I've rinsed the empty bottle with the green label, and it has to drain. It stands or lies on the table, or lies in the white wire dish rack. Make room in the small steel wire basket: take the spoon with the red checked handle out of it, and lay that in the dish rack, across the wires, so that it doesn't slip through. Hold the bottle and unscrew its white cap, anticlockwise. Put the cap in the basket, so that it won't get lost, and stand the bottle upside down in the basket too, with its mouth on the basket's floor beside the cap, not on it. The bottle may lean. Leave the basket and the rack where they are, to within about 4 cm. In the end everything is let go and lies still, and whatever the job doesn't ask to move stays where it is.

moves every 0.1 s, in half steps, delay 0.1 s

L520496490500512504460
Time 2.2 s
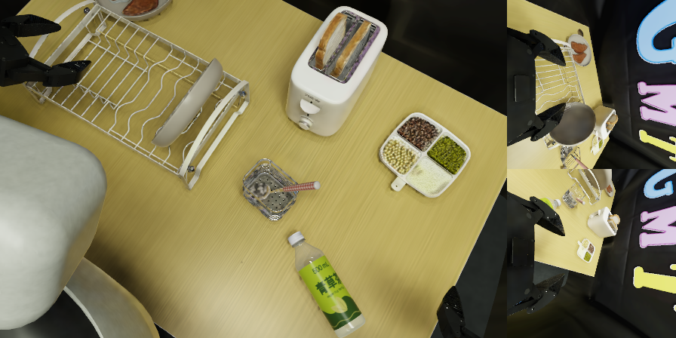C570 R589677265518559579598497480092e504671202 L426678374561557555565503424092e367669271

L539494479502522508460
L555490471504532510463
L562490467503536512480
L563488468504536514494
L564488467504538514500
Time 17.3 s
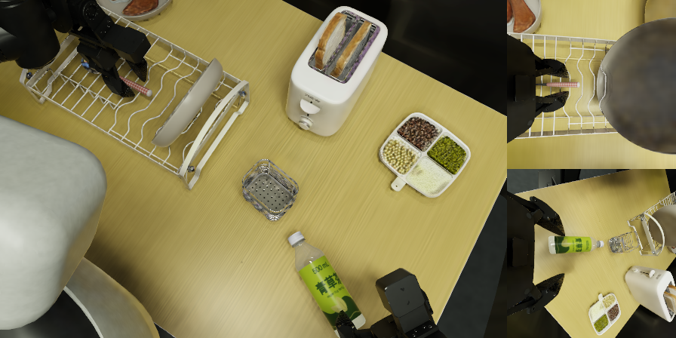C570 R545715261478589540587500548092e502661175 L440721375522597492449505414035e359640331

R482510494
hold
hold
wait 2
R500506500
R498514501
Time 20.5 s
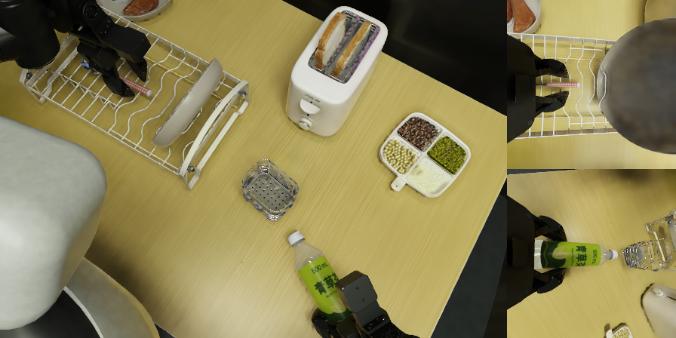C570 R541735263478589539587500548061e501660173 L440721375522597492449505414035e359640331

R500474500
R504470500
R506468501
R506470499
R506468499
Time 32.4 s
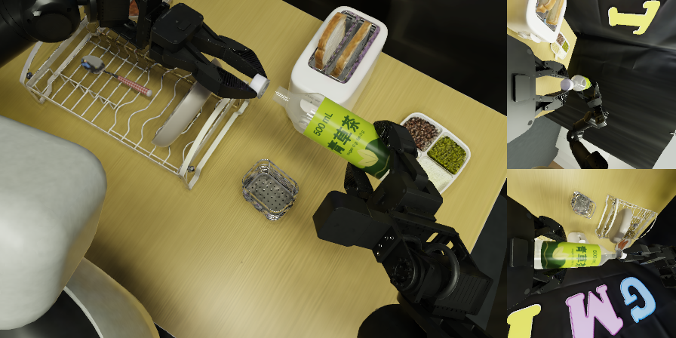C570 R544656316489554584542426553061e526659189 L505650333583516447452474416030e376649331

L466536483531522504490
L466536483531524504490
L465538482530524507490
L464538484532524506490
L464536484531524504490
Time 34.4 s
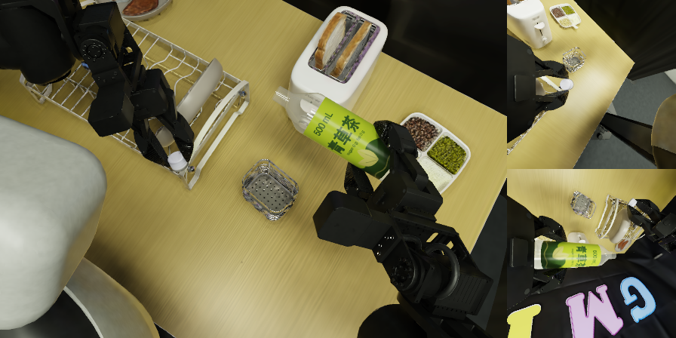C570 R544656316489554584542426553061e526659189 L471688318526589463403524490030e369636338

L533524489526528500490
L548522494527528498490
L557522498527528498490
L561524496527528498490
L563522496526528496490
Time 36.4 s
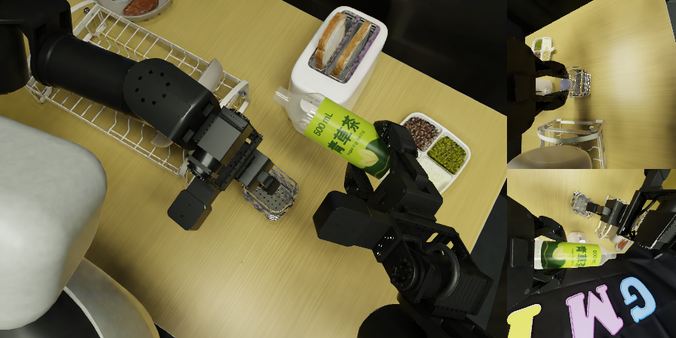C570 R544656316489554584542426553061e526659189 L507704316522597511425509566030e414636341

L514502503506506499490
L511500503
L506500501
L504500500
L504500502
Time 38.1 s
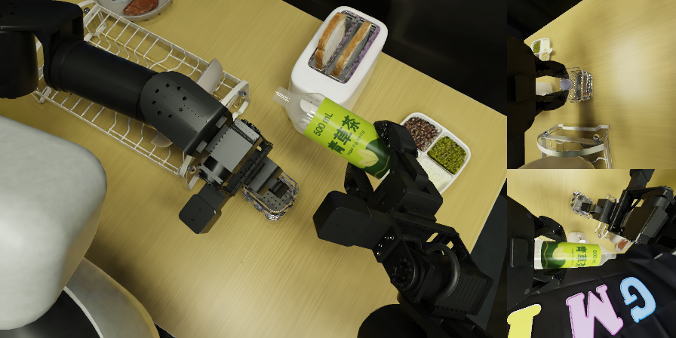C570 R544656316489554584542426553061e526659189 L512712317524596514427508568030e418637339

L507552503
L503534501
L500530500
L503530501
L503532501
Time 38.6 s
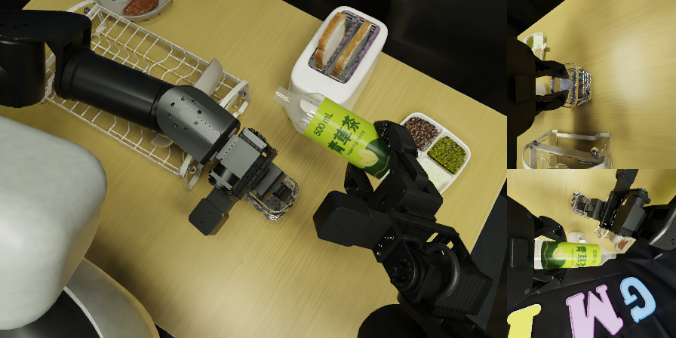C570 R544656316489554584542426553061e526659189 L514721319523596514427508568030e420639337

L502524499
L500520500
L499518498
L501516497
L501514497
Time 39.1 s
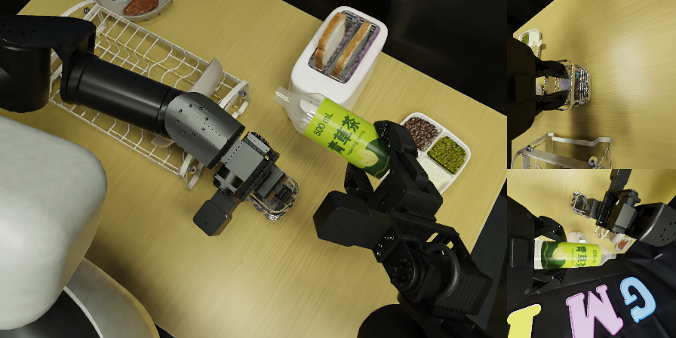C570 R544656316489554584542426553061e526659189 L515725319523596514427508568030e421640335

L501514497
L500514500
L499512498
L499508498
L498504497
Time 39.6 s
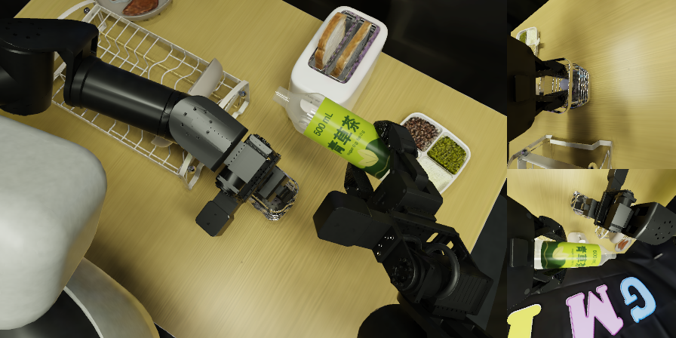C570 R544656316489554584542426553061e526659189 L515727320523596514427508568030e422641335

L498504497498498501514
L498502497
L498502497
L499500498500500500496
hold
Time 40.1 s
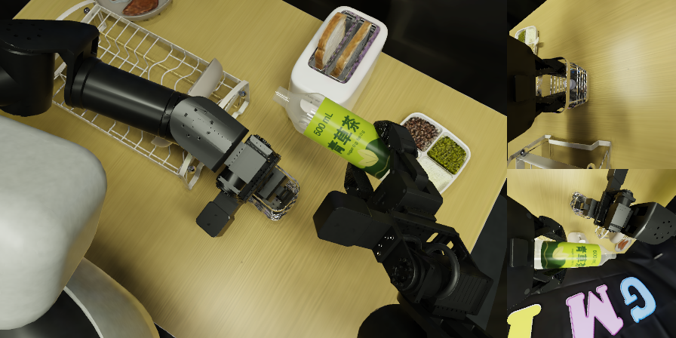C570 R544656316489554584542426553061e526659189 L515728319523596513426508567035e422641335

hold
hold
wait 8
L499494498500500500495
L496490498500500500495
L495476496500500500483
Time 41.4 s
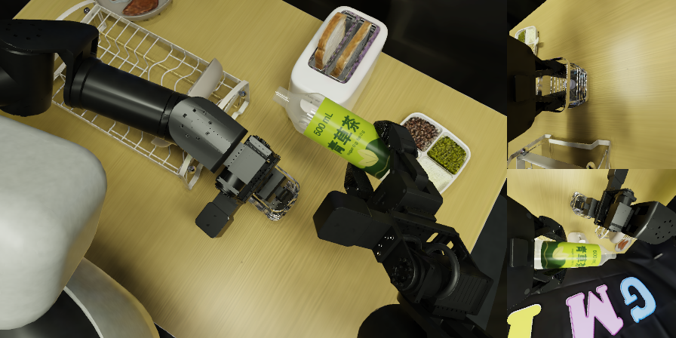C570 R544656316489554584542426553061e526659189 L514727319522597513427508567029e421641335

L493464497500500500485
L495452496499500498489
L493444497
L491436494
L490428492
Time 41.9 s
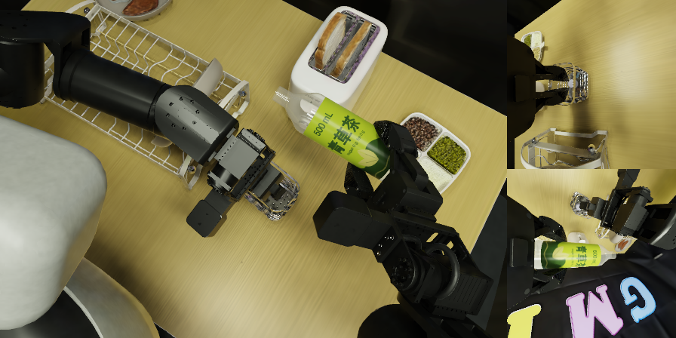C570 R544656316489554584542426553061e526659189 L511716317522597513426507567014e417638338

L483422496
L478420502498502497500
L461420517494504494500
L447420528493506493500
L439420538492506491500
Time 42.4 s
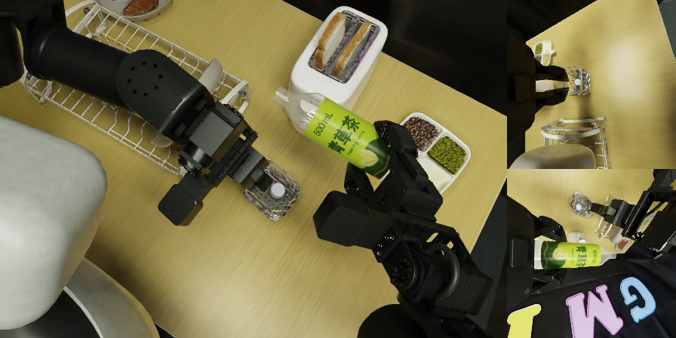C570 R544656316489554584542426553061e526659189 L502697318524597508428512569014e407632344

L439420535490508492500
L439420538490506492500
L440418537492506491500
L447426535493506493500
L453434531494506494500
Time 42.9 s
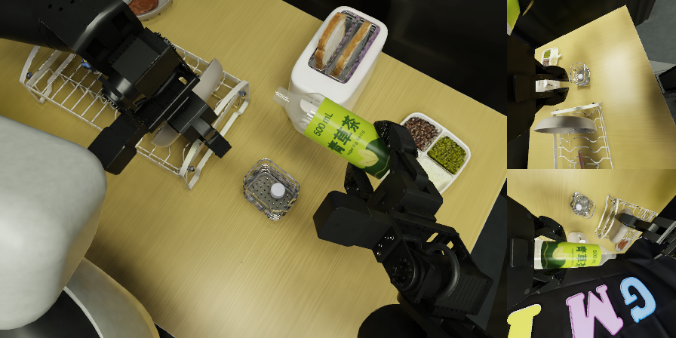C570 R544656316489554584542426553061e526659189 L486678325530595497434523572014e389623349

L475462520e469488500
L495486510e492502498
hold
hold
hold
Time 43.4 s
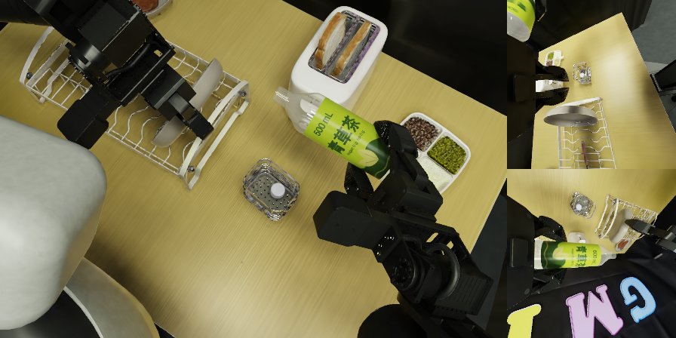C570 R544656316489554584542426553061e526659189 L483674328531595495435525572014e383620349

hold
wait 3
R495504503500494488490
R490510506498488478490
R484516508496484470490
R480518510495482465490
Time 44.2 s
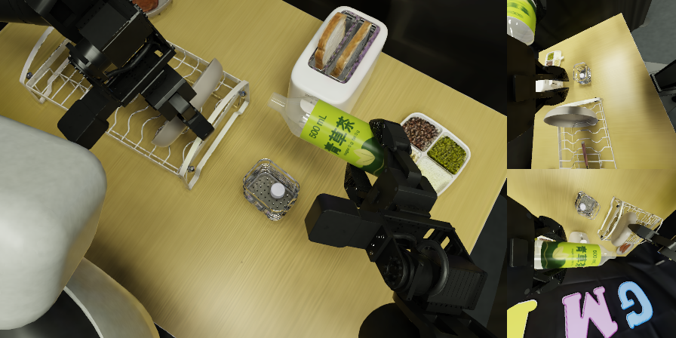C570 R542657317491556583527422556061e529657188 L483674327531595495436525572014e383620349

R479518511495480465490
R479518511493480466490
R480516510495482465490
R479516511495482465490
R476516510495480465490
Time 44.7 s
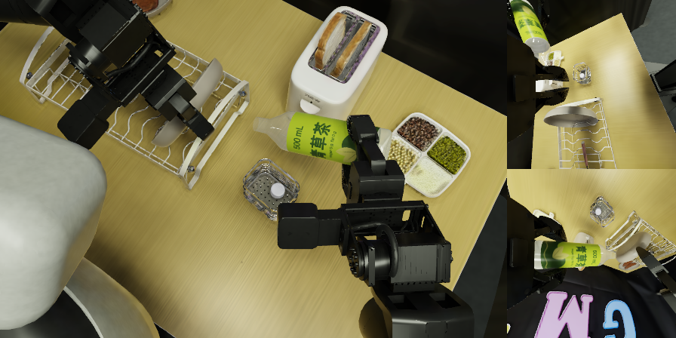C570 R538661320497561579493421561061e536652189 L483674327531595495436525572014e383620349

R476514510495480465490
R477514509496480467490
R476514510496478467490
R476512510499476468490
R477512509499476468490
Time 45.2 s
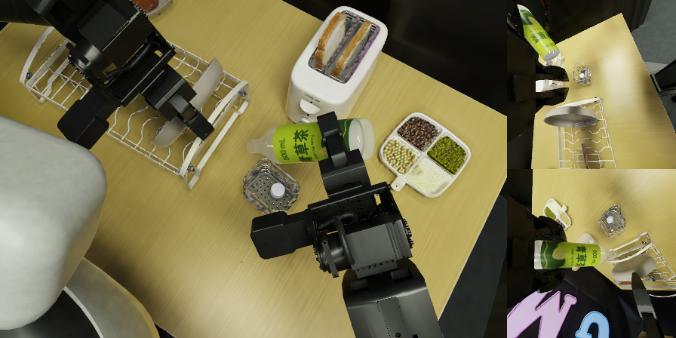C570 R533665323502563577458430558061e542648191 L483674327531595495436525572014e383620349

R479514508499476468490
R477512509500476469490
R476510507498476471490
R478510506499476472490
R487506506500484481490
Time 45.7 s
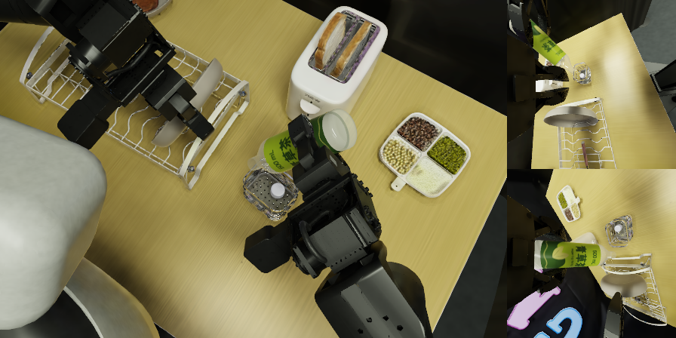C570 R527667325503563578429446546061e547644195 L483674327532595495436525572014e383620349

R489508505499486484490
R484506505498484482490
R484508505498484482490
R489506505500486481490
R488506503499486484490
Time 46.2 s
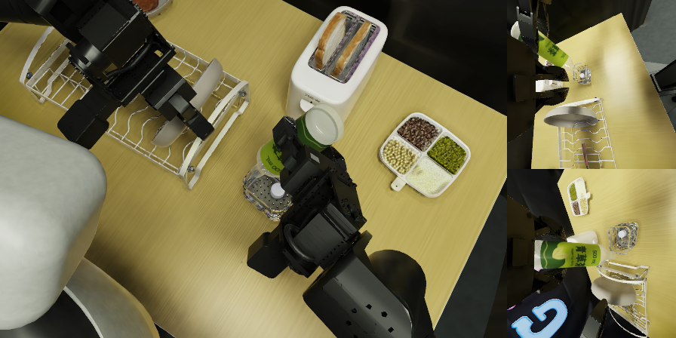C570 R524669326503563578417458536061e549643198 L483674327532595495436525572014e383620349

R488504503501486486490
R490504504501488486490
R492504502499492491490
R491504501499492491490
R492504502499492491490
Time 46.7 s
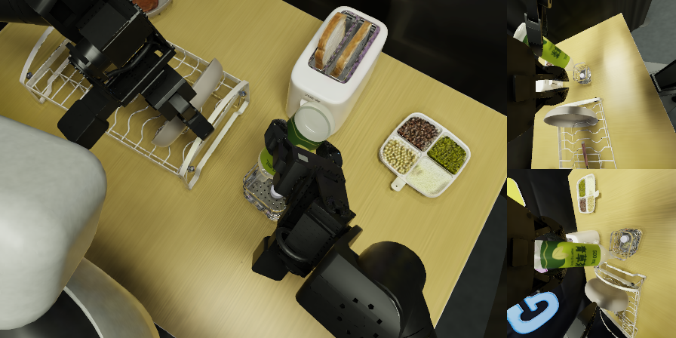C570 R522669327502563578410468528061e550642200 L483674327532595495436525572014e383620349

R489504502499492491490
R490504504501490490490
R488504503500490488490
R489504502499492491490
R489502502499492491490
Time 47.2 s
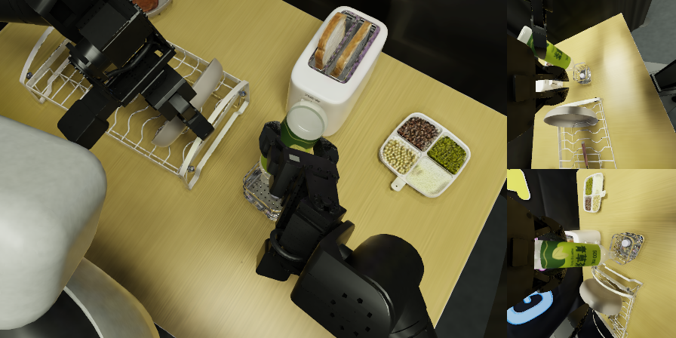C570 R520670327502563578405476521061e551642203 L483674327532595495436525572014e383620349

R489504502500490488490
R490502504500490488490
R488502503501490490490
R492502502500494493490
R493502500
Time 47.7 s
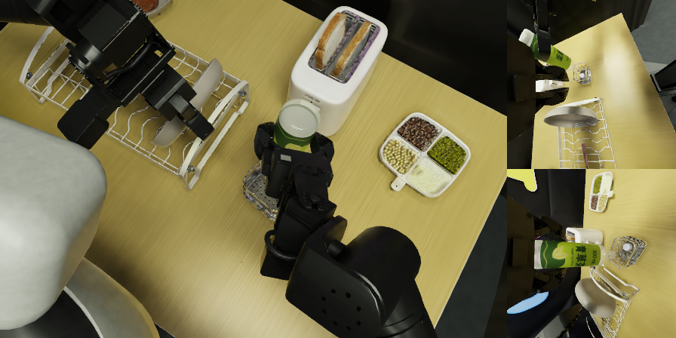C570 R518671328502562578402485515061e552642205 L483674327532595495436525572014e383620349

hold
hold
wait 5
R497508499
R497516499
R494526499
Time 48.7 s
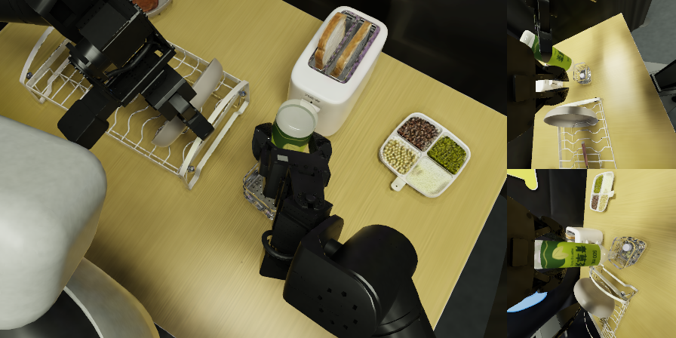C570 R518672328502562578402485514061e551642205 L483674327532595495436525572014e383620349

R494528499498500504490
R493530497
R496530500
R494532499
R493530497497502502490
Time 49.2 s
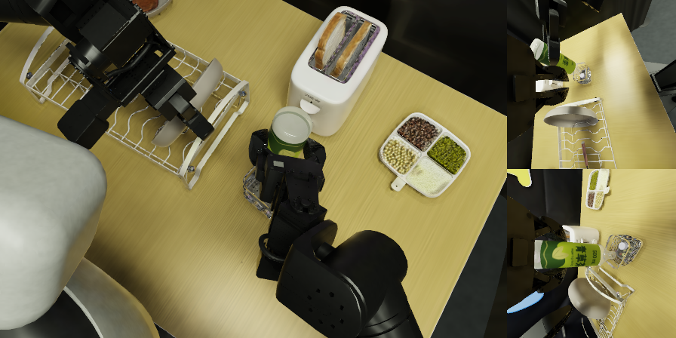C570 R516679328501563578402484514061e549645204 L483674327532595495436525572014e383620349

R493530497
R494530499
R494532499498500504490
R494530499
R497528499
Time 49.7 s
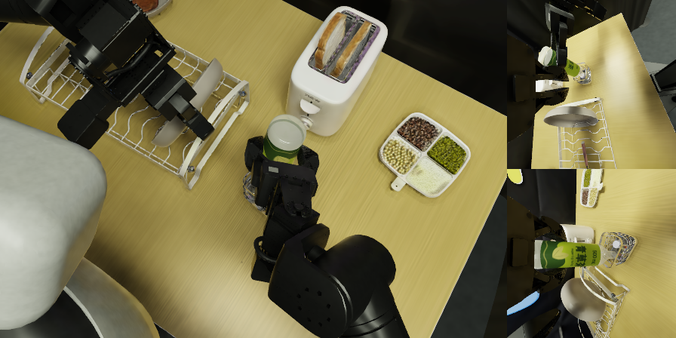C570 R515685328500564577403483515061e547647203 L483674327532595495436525572014e383620349

R497528499
R499522498
R499520498
R499520498
R499520498
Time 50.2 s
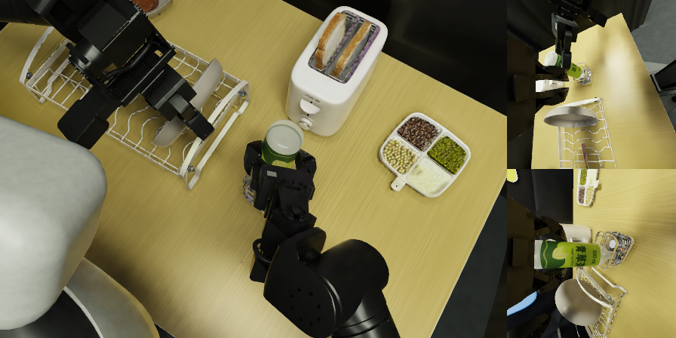C570 R514690328500564577403483515061e546648202 L483674327532595495436525572014e383620349

R502518499
R502518499
R500518500
R499516498
R500510500
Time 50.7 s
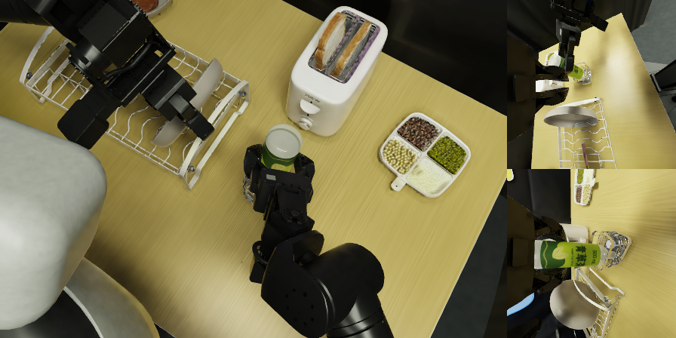C570 R514694328500564577403483515061e545649202 L483674327532595495436525572014e383620349

R502510499
R502510499
R502512499
R502512499
R502512499
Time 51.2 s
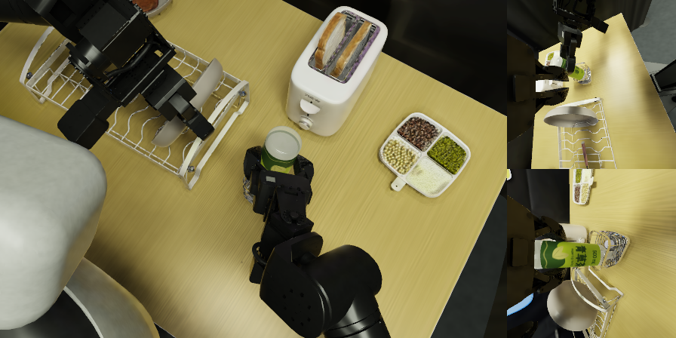C570 R514696328500564577403483515061e544649201 L483674327532595495436525572014e383620349

R502512499
R502512499
R502512499
R502512499
R502514499
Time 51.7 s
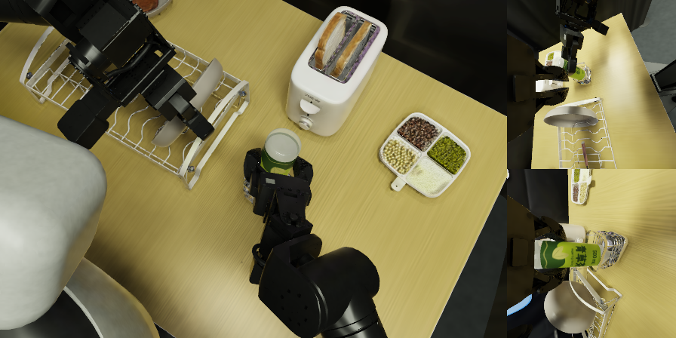C570 R514698328500564577403483515061e544650201 L483674327532595495436525572014e383620349

R503512501
R502508499
hold
hold
hold
R502502499498502501532
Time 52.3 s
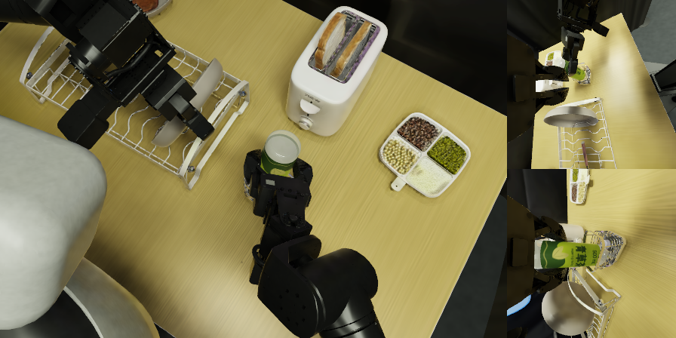C570 R514699328500564576403483515061e543650201 L483674327532595495436525572014e383620349

R502502499498502501532
R501500502500500500530
R503498501500500500516
R503498501500502500505
hold
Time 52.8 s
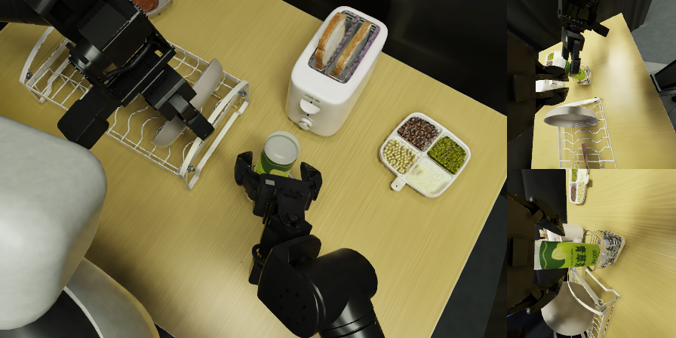C570 R514700328501565576403482516093e543650201 L483674327532595495436525572014e383620349

hold
hold
R498492497
R498486492
R500480488
R502478487
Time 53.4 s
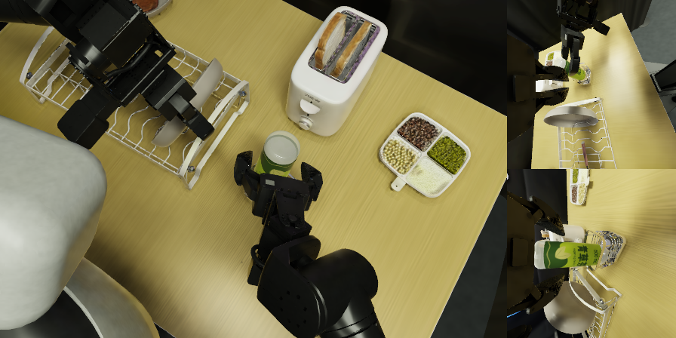C570 R514697327501565576403482516093e544649200 L483674327532595495436525572014e383620349

R501478486
R499478484
R499478484
R501478486
R501478486
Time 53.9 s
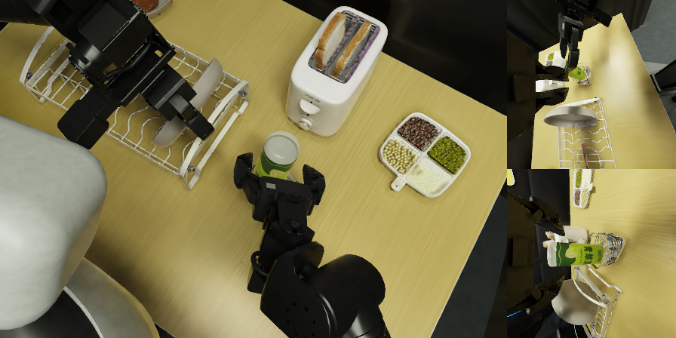C570 R514691323501565576403482516093e546646198 L483674327532595495436525572014e383620349

R501478486
R499478484
R499478484
R501478486
R501478486
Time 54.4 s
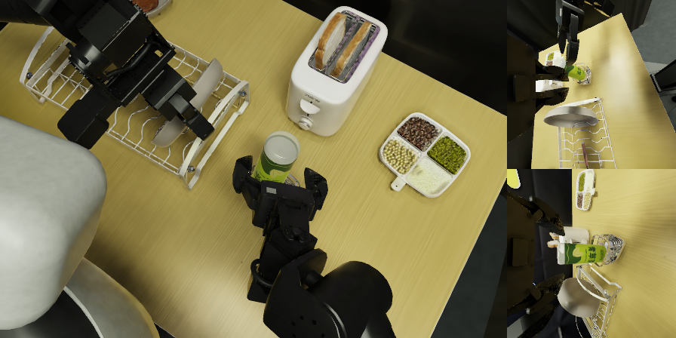C570 R514685320501565576403482516093e548643195 L483674327532595495436525572014e383620349

R501478486
R501478486
R502478487
R500482488
R500490493
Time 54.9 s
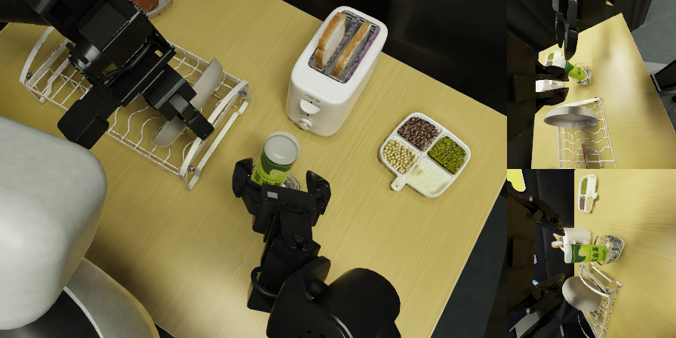C570 R514680317501565576403482516093e550640193 L483674327532595495436525572014e383620349

R501498497
hold
hold
hold
hold
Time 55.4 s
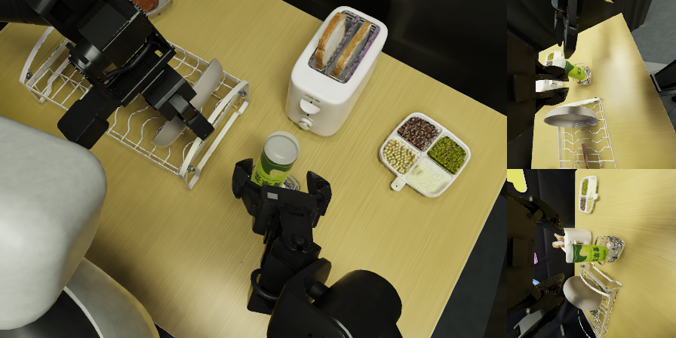C570 R514680316501565576403482516093e550639193 L483674327532595495436525572014e383620349

hold
hold
hold
hold
hold
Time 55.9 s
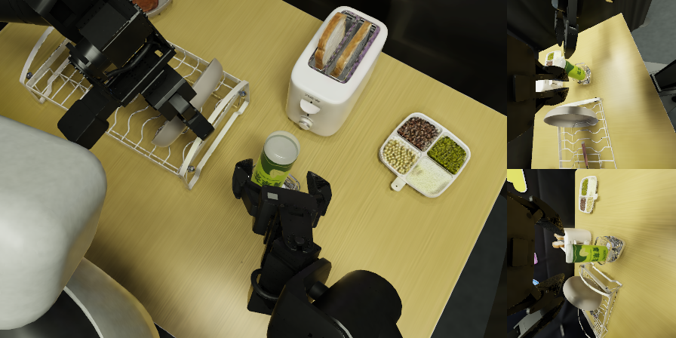C570 R514680316501565576403482516093e550639193 L483674327532595495436525572014e383620349

hold
hold
hold
hold
hold
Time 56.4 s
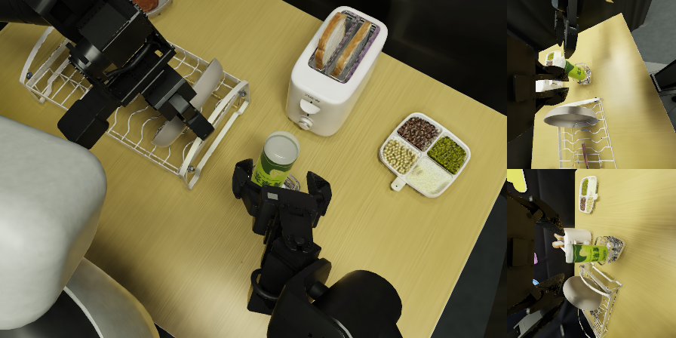C570 R514680316501565576403482516093e550639193 L483674327532595495436525572014e383620349

done
